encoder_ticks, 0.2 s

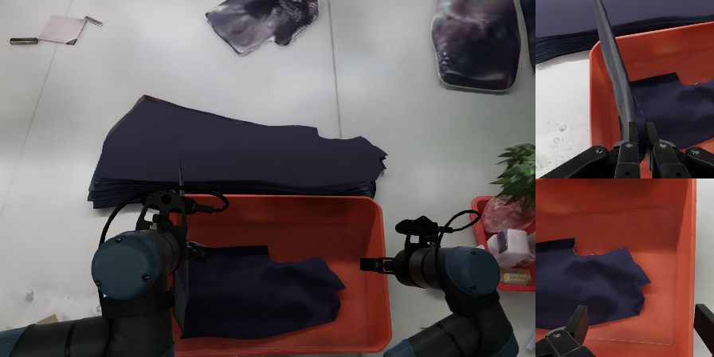R joints -61 -69 -113 -66 96 28, 428 -192 341, 28 26 -93, 6 -97 -25, 88. L joints -79 -66 -88 -93 88 15, 390 235 521, 39 3 -92, -9 -99 -7, 9. Camera 146 52 1277, 47 3 -88, 6 -100 0
1352,1263,766,1293,3135,2361,88,1147,1302,1046,988,3046,2223,9

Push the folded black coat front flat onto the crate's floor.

1342,1269,763,1289,3129,2353,87,1126,1296,1046,990,3053,2207,0
